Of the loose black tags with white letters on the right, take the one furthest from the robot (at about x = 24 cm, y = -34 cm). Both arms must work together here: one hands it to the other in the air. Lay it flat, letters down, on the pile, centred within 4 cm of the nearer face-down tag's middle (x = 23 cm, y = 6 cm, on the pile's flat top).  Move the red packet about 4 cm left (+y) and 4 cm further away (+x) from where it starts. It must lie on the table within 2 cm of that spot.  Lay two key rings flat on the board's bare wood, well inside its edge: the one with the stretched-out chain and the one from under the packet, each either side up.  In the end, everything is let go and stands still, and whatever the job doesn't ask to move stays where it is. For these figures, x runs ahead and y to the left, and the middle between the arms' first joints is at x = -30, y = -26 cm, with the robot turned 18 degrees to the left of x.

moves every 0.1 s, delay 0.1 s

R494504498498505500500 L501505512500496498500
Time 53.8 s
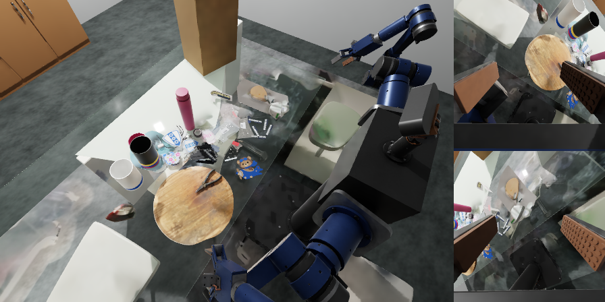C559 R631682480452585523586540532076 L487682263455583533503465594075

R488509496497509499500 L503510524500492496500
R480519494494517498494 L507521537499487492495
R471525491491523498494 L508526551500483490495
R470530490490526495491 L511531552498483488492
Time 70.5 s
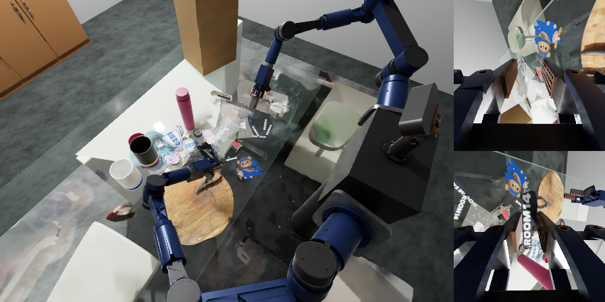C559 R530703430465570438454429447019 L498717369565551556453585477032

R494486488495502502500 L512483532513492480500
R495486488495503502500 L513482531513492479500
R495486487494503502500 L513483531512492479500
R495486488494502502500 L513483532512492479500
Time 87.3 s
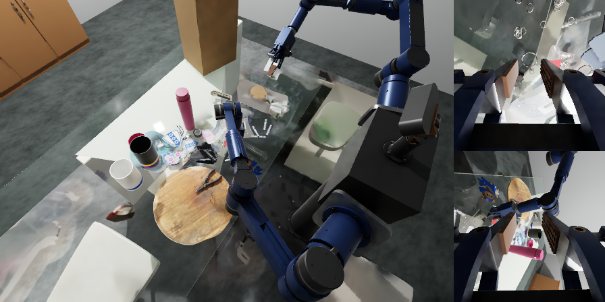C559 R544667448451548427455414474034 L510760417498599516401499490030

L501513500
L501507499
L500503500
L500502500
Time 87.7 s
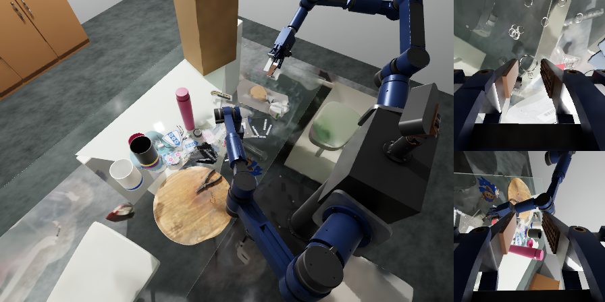C559 R544667448451548427455414474034 L510764416498598517401500490030

L500502500500500500495
L500502500500500500495
L500501500500500500489
L499501500500500500489
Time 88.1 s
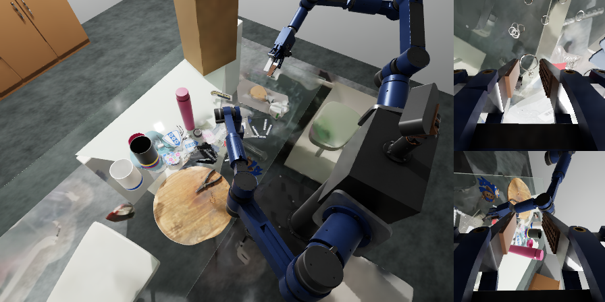C559 R544667448451548427455414474034 L511764417498598517400500490024

L500501500500500500489
L501499499500500500489
L500500499500500500495
L500500500500500500495
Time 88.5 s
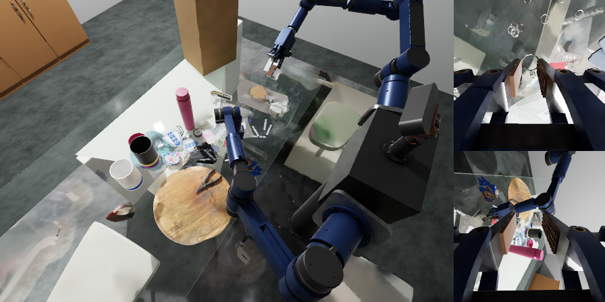C559 R544667448451548427455414474034 L510764417498598518400500491021

L500500500500500500495
L500496500500500500505
L500492500
L500487500
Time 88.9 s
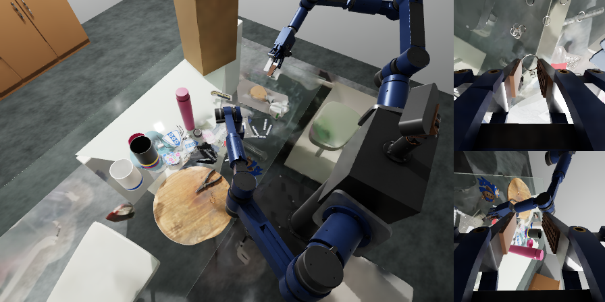C559 R544667448451548427455414474034 L511764416498599517400500491021

L499483500
L499489500
L500496500
L500500500
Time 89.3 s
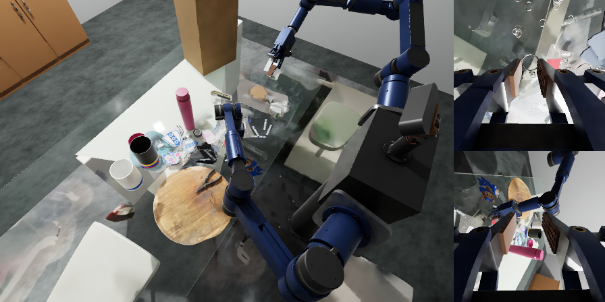C559 R544667448451548427455414474034 L511759416498598517400500491021

hold
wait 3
L497490494
L494481488
L485482472
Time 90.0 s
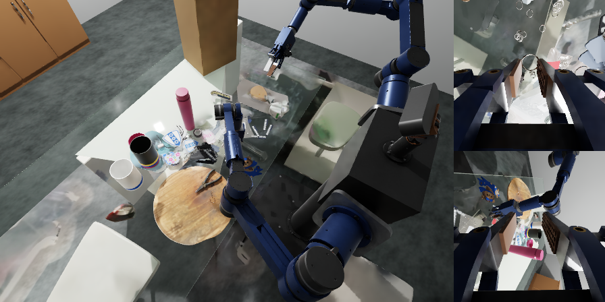C559 R544667448451548427455414474034 L510756413498599517400500491021

L479488458
L473494448
L472498444
L471500443
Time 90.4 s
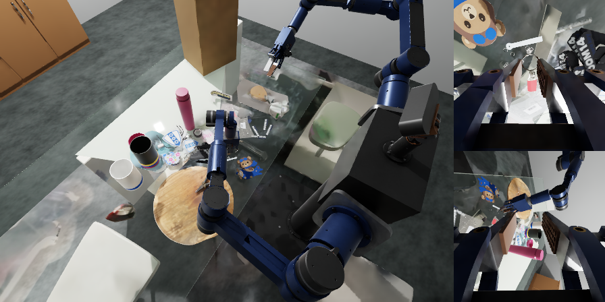C559 R544667448451548427455414474034 L501751393498598517400500491021

L471500443
L472500442
L472500442
L472501443
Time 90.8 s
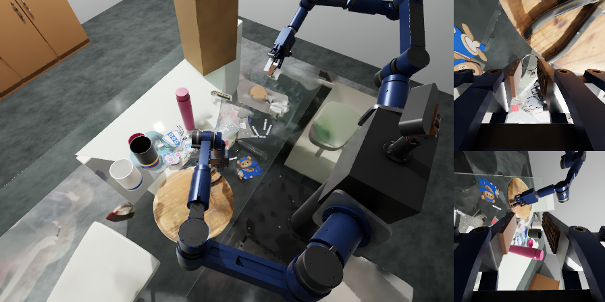C559 R544667448451548427455414474034 L490752369498598517400500491021

L473501442
L473500442
L473500442
L475501448
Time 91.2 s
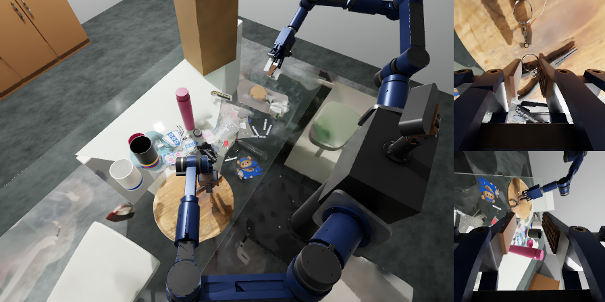C559 R544667448451548427455414474034 L479752345498598517400499492021

L478501454
L485506467
L489511479
L495514490
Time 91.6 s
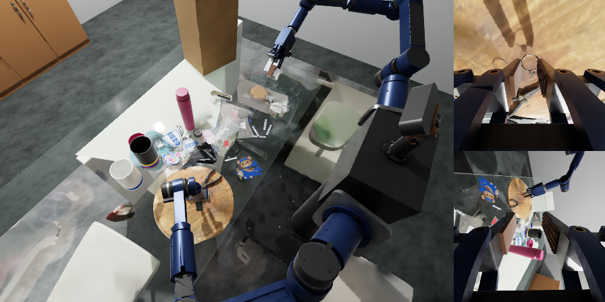C559 R544667448451548427455414474034 L473754331498598517400499491021

L497515496
L499509498499499500514
L500502499499500500513
L500500500500500500509
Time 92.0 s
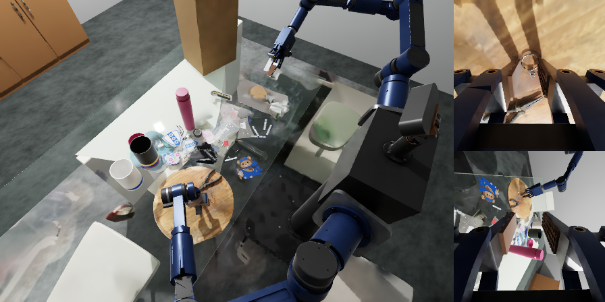C559 R544667448451548427455414474034 L472758329498599517400500490031

hold
hold
hold
L500490500
L500481500
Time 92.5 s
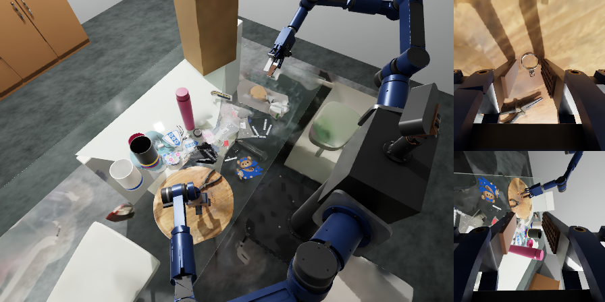C559 R544667448451548427455414474034 L472757329498599516400500490032

L500464496501500500507
L502452491500500500507
L502453489500500501513
L503458489501500501510
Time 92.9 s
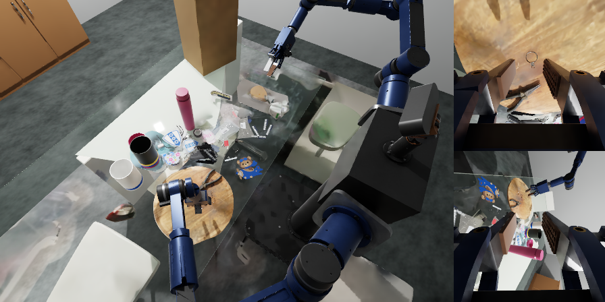C559 R544667448451548427455414474034 L473740326498599516400500490040

L501470491501500500509
L500480494501500500505
L501491497
L500498500
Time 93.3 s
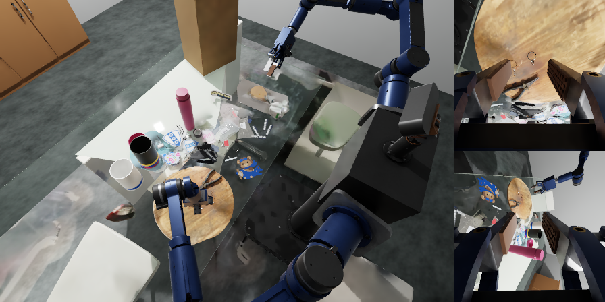C559 R544667448451548427455414474034 L474731323498599517401500490049

hold
hold
hold
hold
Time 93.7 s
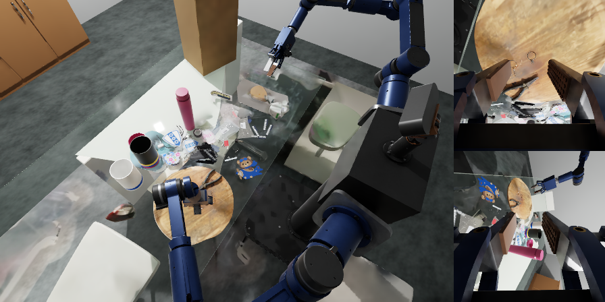C559 R544667448451548427455414474034 L474731323498599517401500490049

hold
hold
hold
hold
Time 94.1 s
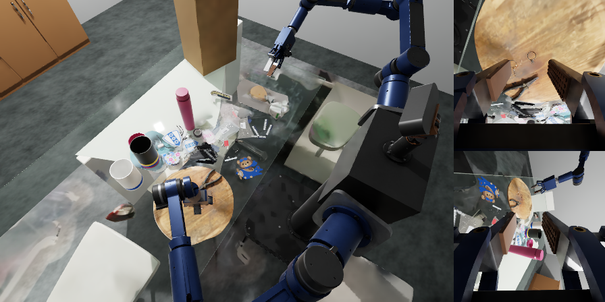C559 R544667448451548427455414474034 L474731323498599517401500490049

hold
hold
hold
hold
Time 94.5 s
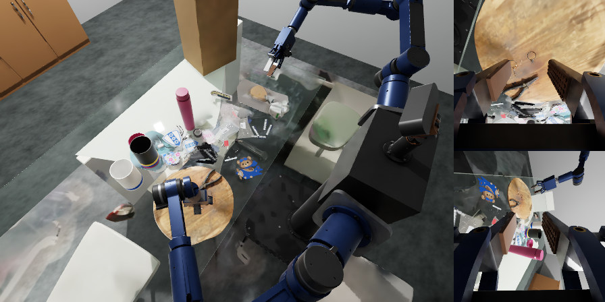C559 R544667448451548427455414474034 L474731323498599517401500490049

done
